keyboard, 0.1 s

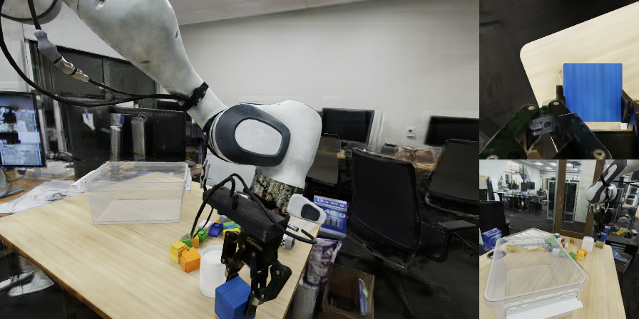R 19 330 330, -26 94 -22, -65 0 76, 52. Camera 412, 2 24 97, 100 -6 0

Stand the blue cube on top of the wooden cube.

> d1 r1 w1 x33
